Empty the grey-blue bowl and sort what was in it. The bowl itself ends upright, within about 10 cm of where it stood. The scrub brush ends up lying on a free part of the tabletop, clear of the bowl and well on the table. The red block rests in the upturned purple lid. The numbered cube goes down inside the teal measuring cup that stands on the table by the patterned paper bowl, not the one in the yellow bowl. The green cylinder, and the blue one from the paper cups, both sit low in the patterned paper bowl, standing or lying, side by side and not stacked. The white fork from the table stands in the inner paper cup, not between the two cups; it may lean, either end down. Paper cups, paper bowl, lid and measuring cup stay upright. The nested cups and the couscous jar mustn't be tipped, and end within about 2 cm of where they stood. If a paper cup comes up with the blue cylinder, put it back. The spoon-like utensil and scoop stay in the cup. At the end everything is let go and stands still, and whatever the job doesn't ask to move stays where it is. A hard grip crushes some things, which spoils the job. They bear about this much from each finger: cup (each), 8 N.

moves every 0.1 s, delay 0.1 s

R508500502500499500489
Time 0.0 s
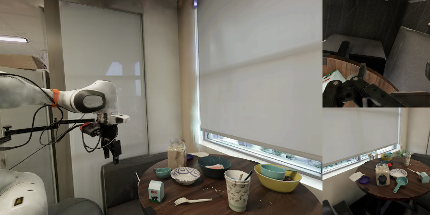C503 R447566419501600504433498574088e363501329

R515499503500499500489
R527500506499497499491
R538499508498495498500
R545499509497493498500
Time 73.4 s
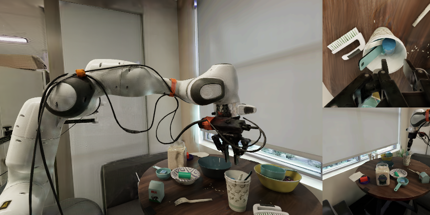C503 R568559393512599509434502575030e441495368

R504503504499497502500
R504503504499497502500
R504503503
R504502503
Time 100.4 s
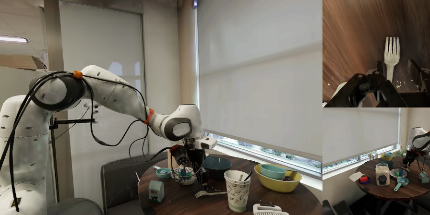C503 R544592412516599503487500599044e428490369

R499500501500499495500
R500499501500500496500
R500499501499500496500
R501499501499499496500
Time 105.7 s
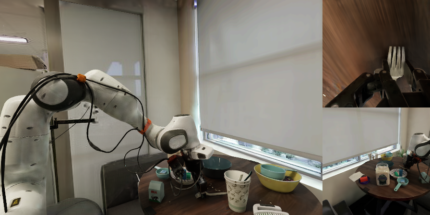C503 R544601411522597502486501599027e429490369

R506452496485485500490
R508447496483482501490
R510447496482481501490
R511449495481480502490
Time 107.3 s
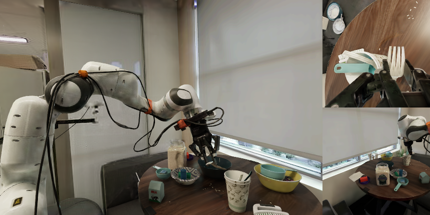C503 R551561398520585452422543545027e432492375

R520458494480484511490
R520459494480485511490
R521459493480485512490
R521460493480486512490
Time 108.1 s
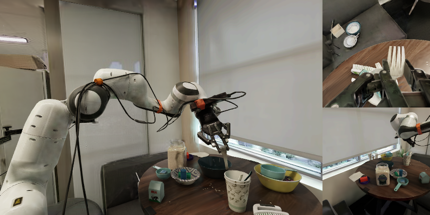C503 R560545388517568429404527502027e442499383

R527468487483491514490
R523474491487493510490
R522479495489495508490
R520481497490495506490
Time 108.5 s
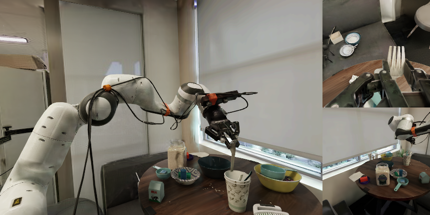C503 R566540382515559421401511490027e448505386

R518482499491496505490
R516483500492497504490
R513483502493497503490
R511486504493498502490
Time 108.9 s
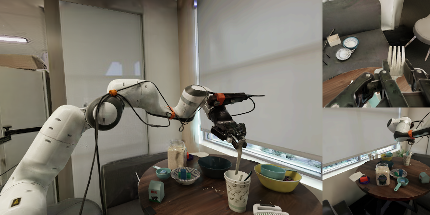C503 R570540379514555417401502485027e452509388

R509488506494498502490
R508491507494498501490
R507490508495499500490
R505488508496499499490
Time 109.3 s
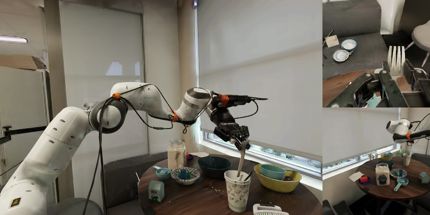C503 R572541379514552416402497482027e455512389

R504485508497500498490
R502484507497500498490
R502483507498500498490
R502483507498500497490
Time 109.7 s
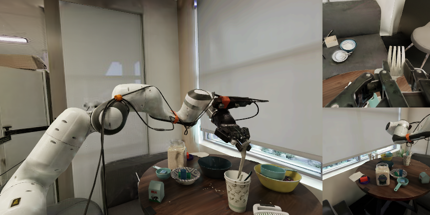C503 R573542379513551415402496482027e456513390

R502486507498500497490
R501490506
R500494505
R500498503
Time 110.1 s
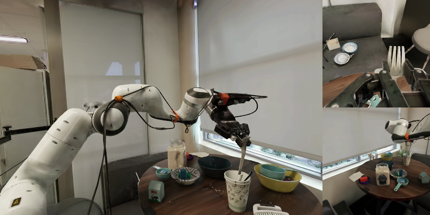C503 R573538380514549414402498482027e456514391

hold
hold
R499500498
hold
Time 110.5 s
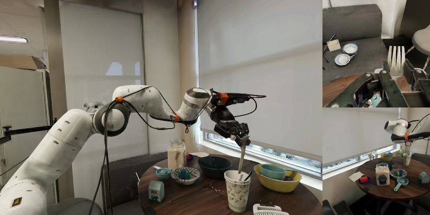C503 R574538381515549414402498482027e456515392

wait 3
R498510503
R497520507
R496532511
R496541513
R497546515
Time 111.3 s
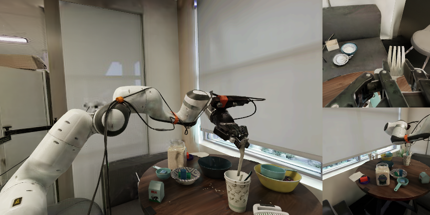C503 R573541382514548413402496482027e456515393

R499548515
R499547514503499498490
R499543513504499498490
R499536511504499498490
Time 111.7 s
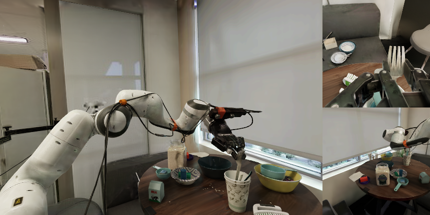C503 R572553385513546412402495482027e456517394

R499531510505500498490
R499528509505500498490
R500525508505500497490
R500523508504500497490
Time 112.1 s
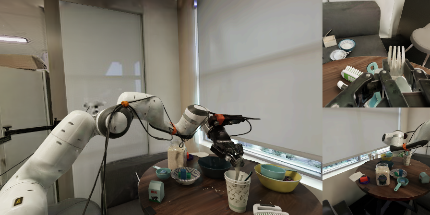C503 R571559387513546412402495482027e457518395

R500520507504500498490
R500519507504500498490
R500519507505500498490
R500520507505500498490
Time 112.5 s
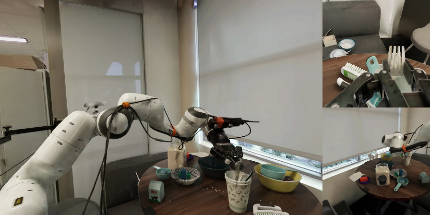C503 R571562388513546412402495482027e457518396

R500521507505500498490
R500518507505500497490
R500516506505500497490
R500514505504500498514
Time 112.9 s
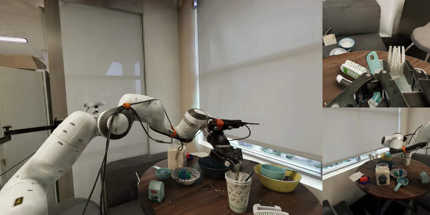C503 R571564389513546412402495482027e457519396

R500512505504500498511
R500512505504500498511
R500512505504500498505
R499510504504500498500
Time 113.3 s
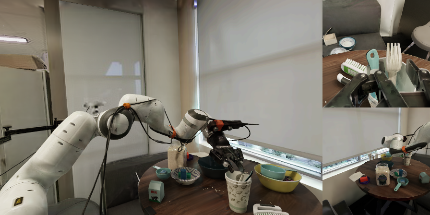C503 R571566389514547413402496482039e457519396

R499506502503500499500
R499502500
hold
R499498498
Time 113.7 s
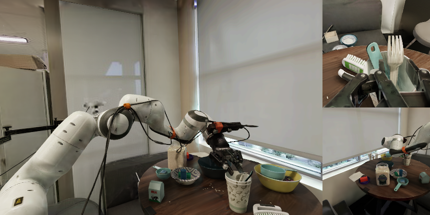C503 R572568390514548414402497482038e457519396

R499498498
R499499498
hold
hold
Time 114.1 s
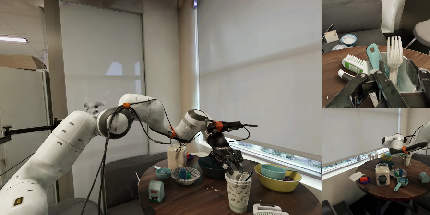C503 R571567390514549414402497482038e457518396

hold
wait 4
R499493508
R498487517
R496478525
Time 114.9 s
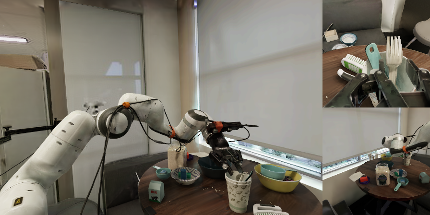C503 R571568390515550414402497482038e456518395

R495470531
R494458532498501501540
R495451532498501502540
R497456527497501502540
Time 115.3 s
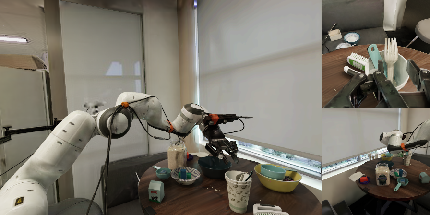C503 R570558398517551415402500481046e456519397

R498463523497501502538
R499479516497502502529
R500490511496502502520
R500498507496501502511
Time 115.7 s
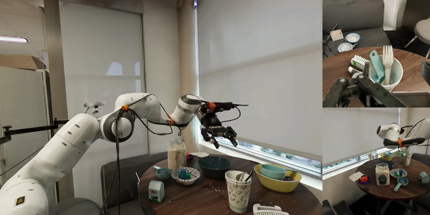C503 R569548403516552416402500481082e457523400

R500500505496501502500
R498499503496501502500
R498497502496501502500
R499496504497501501500
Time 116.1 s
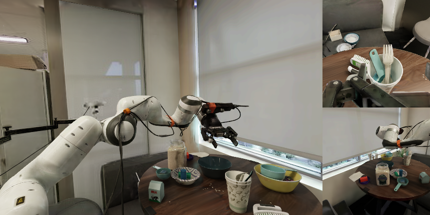C503 R569549403515551415402498481088e459527402

R500494506
R500493507
R501492505e500502502
R501493502
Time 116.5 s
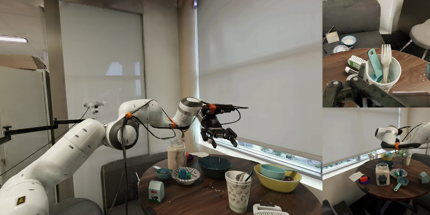C503 R569549404514549414402496482088e461531403

R500496499e498494498
Re498493497
R500502498
R500503498
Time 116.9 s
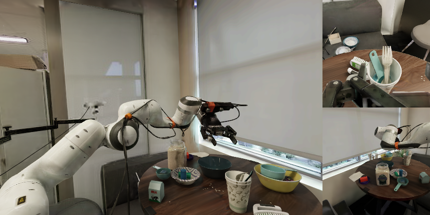C503 R569547405515548414402497482088e461532404

R500503498e498493497
R500503498e498493497
R500502498
hold
hold
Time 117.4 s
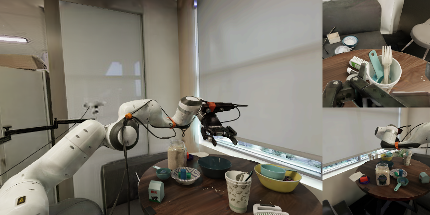C503 R569547404514549414402497482088e461532404

hold
hold
hold
hold
hold
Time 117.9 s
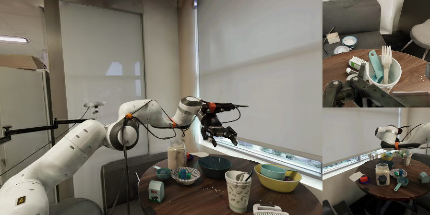C503 R569548404514549414402496482088e461532404

R500499501
R500499502
R501500502
R501500502
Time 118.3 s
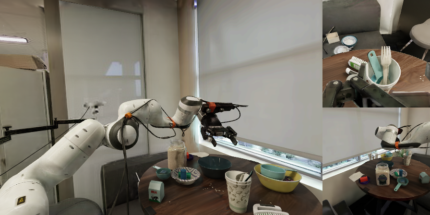C503 R569547404514549414402496482088e461531403

hold
hold
hold
hold
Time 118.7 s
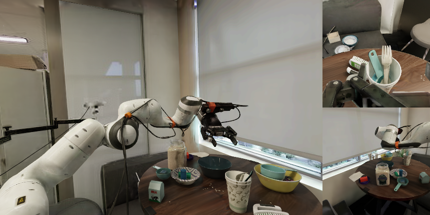C503 R569547404514549414402497482088e460531403

hold
hold
hold
hold
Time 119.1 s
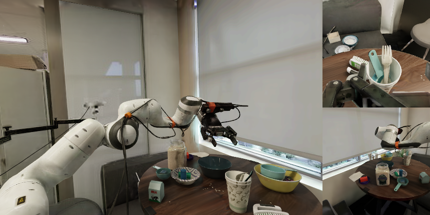C503 R569547405514549414402497482088e460531403

hold
hold
hold
hold
